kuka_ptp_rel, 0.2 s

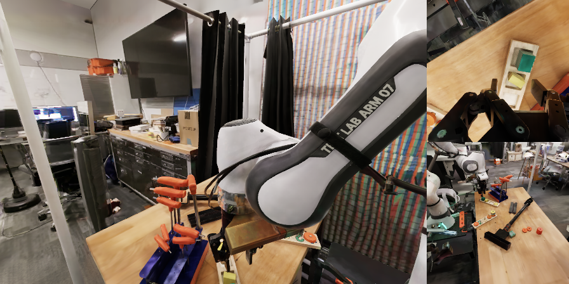R joints -3 -16 35 -158 12 144 49, 337 183 91, -1 -3 -100, 47 88 -3, 48. Camera 140 457 474, 68 -69 -24, -71 -70 -2

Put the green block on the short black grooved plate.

PTP_REL {A1 -0.49, A2 1.27, A3 1.16, A4 0.01, A5 -0.86, A6 1.24, A7 3.66}
GRIP(48.4)
